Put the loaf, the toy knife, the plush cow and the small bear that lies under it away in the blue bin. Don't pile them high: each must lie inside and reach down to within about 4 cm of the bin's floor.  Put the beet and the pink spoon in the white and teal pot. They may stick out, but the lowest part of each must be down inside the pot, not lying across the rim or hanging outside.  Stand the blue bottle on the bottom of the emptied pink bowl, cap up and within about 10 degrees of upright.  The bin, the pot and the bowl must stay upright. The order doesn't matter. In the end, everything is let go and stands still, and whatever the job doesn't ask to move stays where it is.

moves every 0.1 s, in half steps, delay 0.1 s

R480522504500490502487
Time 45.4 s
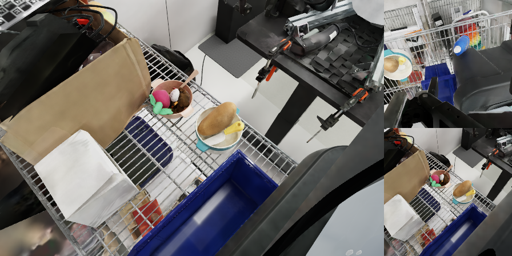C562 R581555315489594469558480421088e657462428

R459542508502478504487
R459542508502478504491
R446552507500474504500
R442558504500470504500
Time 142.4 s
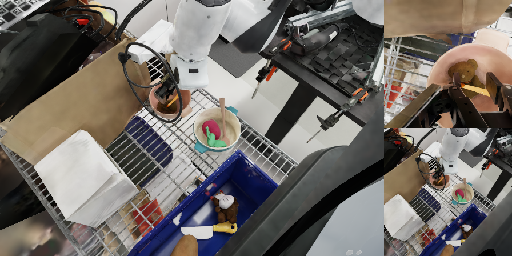C562 R479643348469595506550511586037e575511394

R486530497
R488528497
R488528497
R490524497
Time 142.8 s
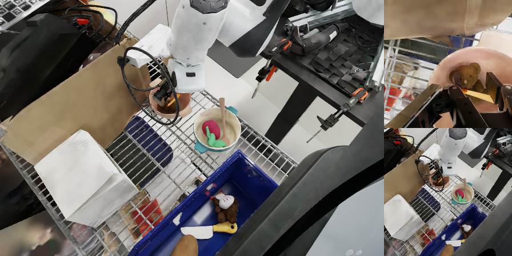C562 R477646348469595506550511586037e574514394

R492524497
R492524497
R492522497
R494518497
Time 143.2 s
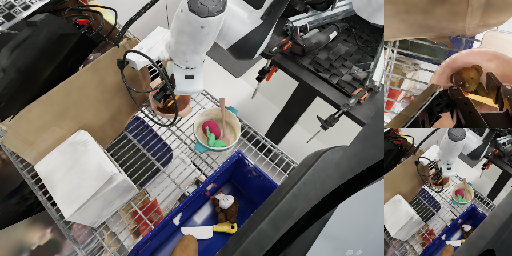C562 R476648348469595506550512586037e573516394

R494516497
R496512496
R496512498
R498512498
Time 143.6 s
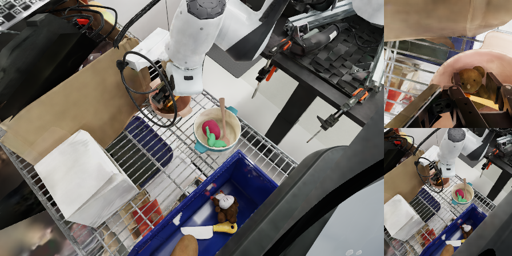C562 R476649348469595505551512585037e573517394

R498510498
R498508498
R498504500
hold
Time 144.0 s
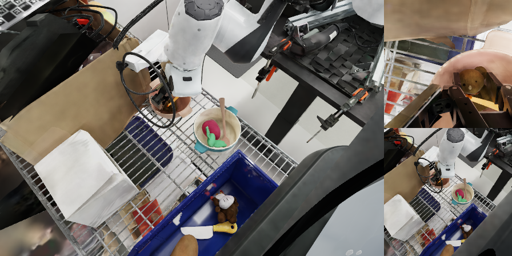C562 R476650348470595505551512585037e573518394

hold
hold
hold
hold
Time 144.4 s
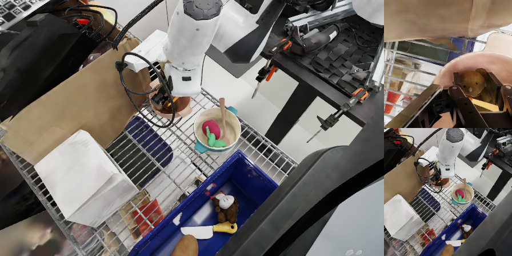C562 R475650348470595504551512585037e573518394

hold
R502500498500500500462
R502500498500500500462
R502500498500500500466
R502500500500500500477
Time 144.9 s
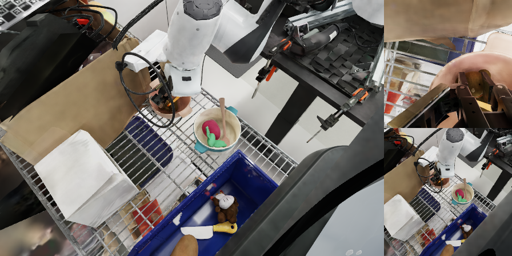C562 R475650348469595504551512585022e573518394

R502500500500500500478
R502500500500500500478
R502500500500500500478
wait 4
R502472500
R502446500
R502406502
R507376505
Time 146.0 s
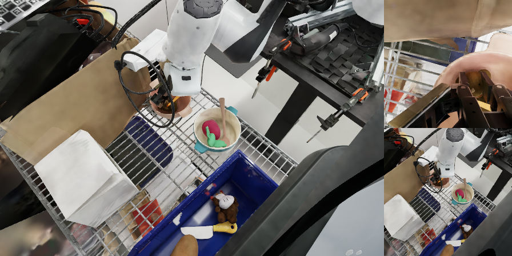C562 R475648347469595503550514585022e573516394

R513350513
R522336518504502496490
R528378519505500493490
R532426521505500493490
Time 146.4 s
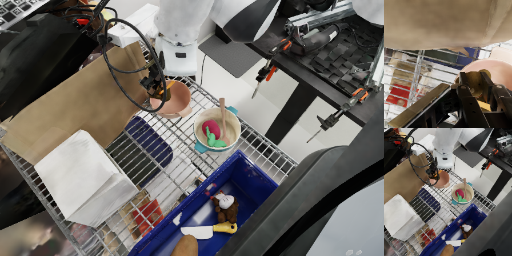C562 R472628345467594502550516585021e576507397

R534472521505500493490
R530498519503500494490
R526504518503502494490
R520498516
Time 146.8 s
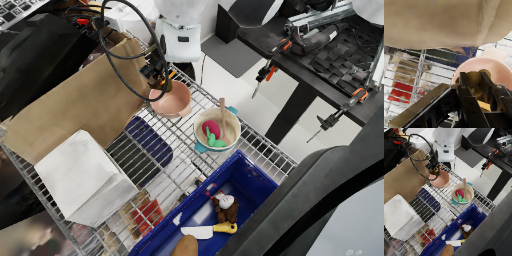C562 R474622346468595503550514585021e579501398

R513492513
R509488509
R504490504
R502494502
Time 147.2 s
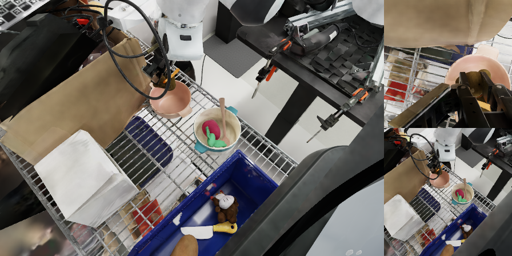C562 R475622348469595504551513585021e580500398

hold
hold
R498504498
R498504498
